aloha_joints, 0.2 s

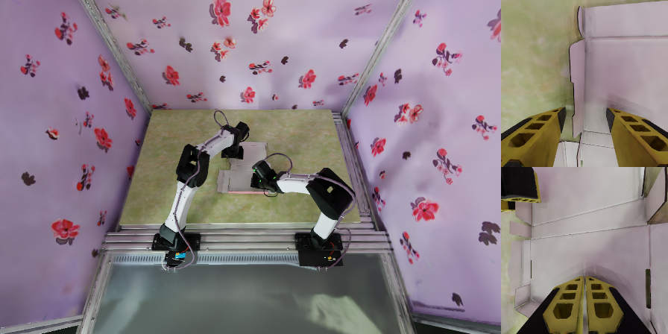R joints 44 98 46 -4 3 49, 288 -38 15, 43 35 -83, 0 -92 -39, 0. L joints -31 135 112 -61 -10 -29, 428 82 18, 17 10 -98, -2 -99 -10, 55. Camera -165 -5 951, 50 -1 -87, 0 -100 1
[-0.533, 2.364, 1.963, -1.064, -0.166, -0.501, 0.59, 0.768, 1.719, 0.804, -0.063, 0.056, 0.863, 0.00]

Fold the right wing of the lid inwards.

[-0.532, 2.358, 1.950, -1.065, -0.168, -0.501, 0.55, 0.772, 1.727, 0.791, -0.068, 0.057, 0.865, 0.00]
